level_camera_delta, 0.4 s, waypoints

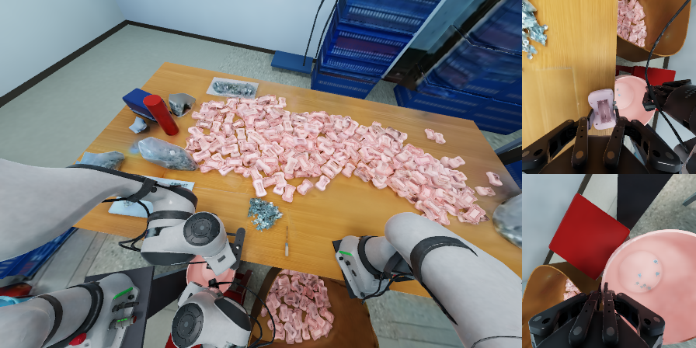R -108 783 -169, 3 100 -8, -34 9 93, 7. L -114 682 0, -5 99 -12, -15 -12 -98, 47. Camera 699, 7 89 45, 100 -8 0

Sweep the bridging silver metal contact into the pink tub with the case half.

R500500500500500500493 L505494490500498497499
